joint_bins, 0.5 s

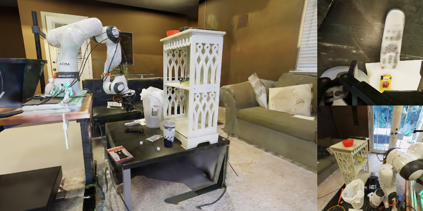R joints 44 64 -6 -124 0 201 27, 408 301 130, 25 11 -96, -28 96 4, 83. Camera 184 -1166 517, 31 93 -21, 95 -32 0

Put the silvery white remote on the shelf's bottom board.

148 151 122 144 143 142 129 254
